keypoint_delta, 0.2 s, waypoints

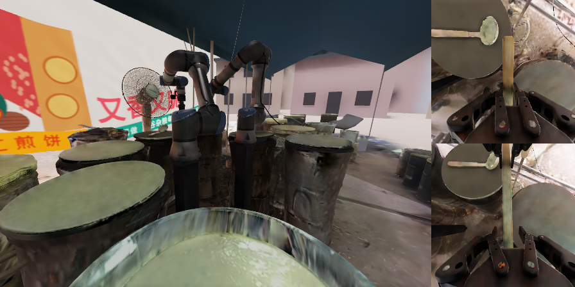R -121 97 1505, -38 93 4, 10 0 99, 55. L -306 89 1524, 0 100 0, 10 0 99, 25. Camera 288, 0 23 97, 100 0 0

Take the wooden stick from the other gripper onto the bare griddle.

R499501499506501540498501461 L501500500498501476503501524
